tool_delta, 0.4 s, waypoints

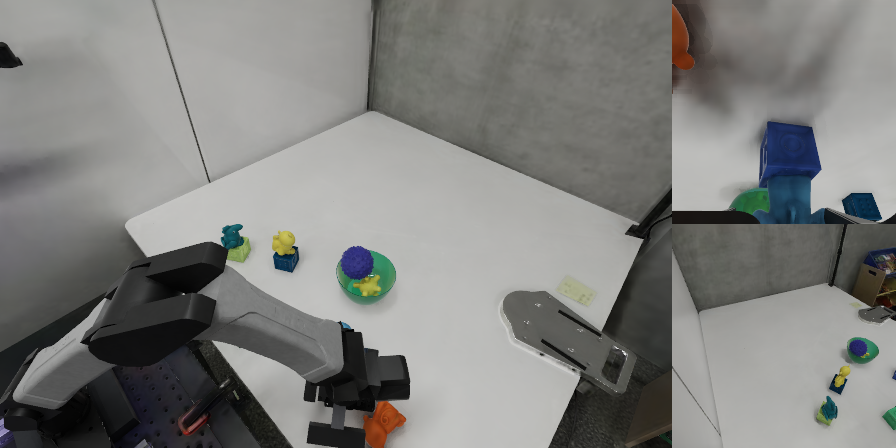R 23 645 317, 0 89 46, -99 -6 11, 74. Camera 741, 1 69 73, 100 -1 0

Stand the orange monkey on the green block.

R516490451504498489500
